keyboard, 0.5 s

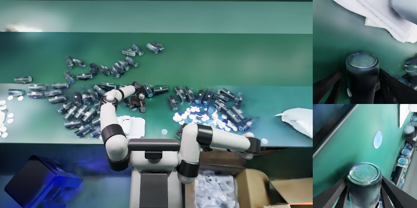R 156 1196 379, -64 60 47, -48 -80 37, 46. L -168 1199 600, -41 90 -16, -83 -44 -33, 57. Camera 1233, 0 89 46, 100 0 0

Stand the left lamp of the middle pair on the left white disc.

R> f1 w2 x11 L> a2 f4 x1
